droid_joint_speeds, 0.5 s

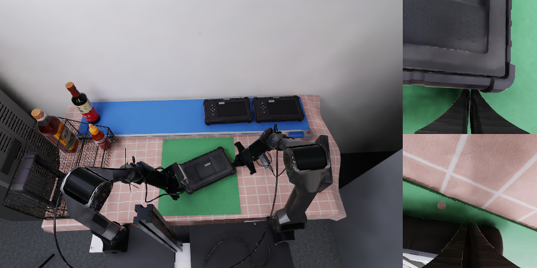R joints 2 104 -45 44 48 34, 256 -163 29, -8 54 -84, -91 -38 -15, 0. L joints -31 95 -28 -79 33 101, 169 66 27, -2 -55 -84, -88 -39 28, 0. Camera -140 -20 965, 51 -1 -86, -5 -100 -2

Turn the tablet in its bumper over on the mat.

[0.03, -0.50, 0.36, 0.06, -0.07, 0.30, 1.00, 0.10, -0.19, -0.05, 0.47, 0.27, -0.25, 1.00]
